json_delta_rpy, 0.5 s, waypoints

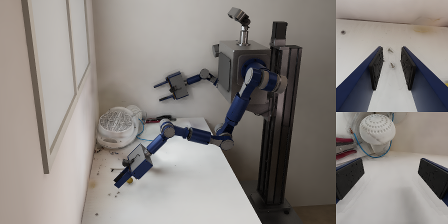R 394 -404 186, 94 -1 -35, 35 3 94, 86. L 628 415 54, 71 7 -70, 10 -99 0, 26. Camera 557 1775 858, -10 -93 -34, -99 10 0

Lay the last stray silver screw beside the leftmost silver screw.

{"right": {"position": {"x": 0.1, "y": 0.1, "z": 0.1}}, "left": {"position": {"x": 75.7, "y": -148.6, "z": -10.8}, "rotation": {"roll": -0.3, "pitch": 0.1, "yaw": -32.2}}}
